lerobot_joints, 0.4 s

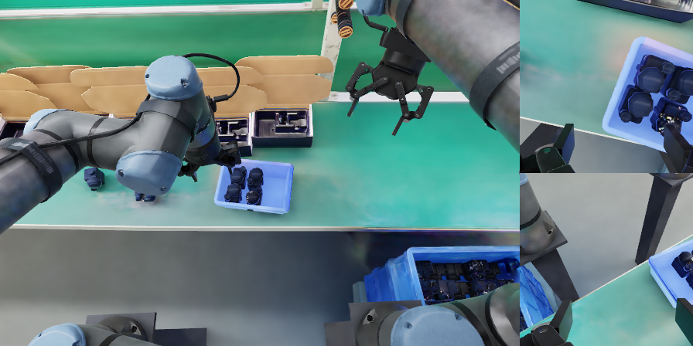R joints -83 -99 -93 -116 118 -150, 388 -268 263, -59 40 -70, 56 83 -1, 87. L joints -105 -85 -123 -62 90 -25, 362 69 148, 1 0 -100, 16 -99 0, 77. Camera 39 -61 772, 45 3 -89, -4 -100 -6
{"right_j1.pos": -82.9, "right_j2.pos": -99.3, "right_j3.pos": -92.7, "right_j4.pos": -115.7, "right_j5.pos": 117.7, "right_j6.pos": -149.5, "right_grip.pos": 99, "left_j1.pos": -105.0, "left_j2.pos": -85.2, "left_j3.pos": -122.8, "left_j4.pos": -61.8, "left_j5.pos": 90.5, "left_j6.pos": -25.3, "left_grip.pos": 88}

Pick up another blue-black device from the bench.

{"right_j1.pos": -82.9, "right_j2.pos": -99.3, "right_j3.pos": -92.7, "right_j4.pos": -115.7, "right_j5.pos": 117.7, "right_j6.pos": -149.5, "right_grip.pos": 100, "left_j1.pos": -81.1, "left_j2.pos": -87.0, "left_j3.pos": -131.7, "left_j4.pos": -51.4, "left_j5.pos": 90.5, "left_j6.pos": -2.3, "left_grip.pos": 87}
